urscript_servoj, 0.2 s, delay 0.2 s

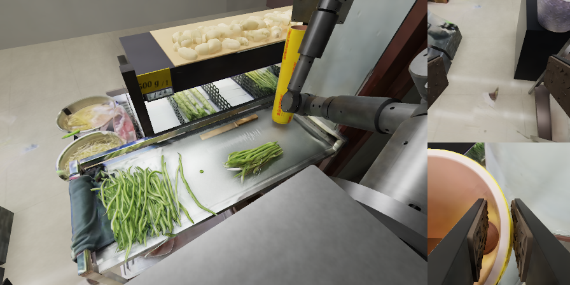R joints 144 -80 -36 -107 -39 127 -10, 518 -705 380, 24 -45 -86, -81 -58 7, 17. L joints 119 124 -87 -109 10 26 -3, 438 454 -15, 79 3 -61, 2 -100 -2, 78. Torso joints 397. Base. Head -32 49. Camera 74 -32 661, 56 -35 -75, -53 -85 0
servoj([2.5057, -1.3892, -0.6363, -1.8615, -0.6846, 2.2253, -0.1786]) # right
rq_move(201) # right
servoj([2.0707, 2.1651, -1.5106, -1.9093, 0.1814, 0.4551, -0.0450]) # left
rq_move(1) # left
set_torso([0.397])
set_base([0.000, 0.000, 0.0000])
set_head([-0.5509, 0.8495])

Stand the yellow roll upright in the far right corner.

servoj([2.4398, -1.4661, -0.5929, -1.9627, -0.6014, 2.1276, -0.1198]) # right
rq_move(255) # right
set_base([0.000, 0.000, 0.0001])
set_head([-0.5481, 0.8484])
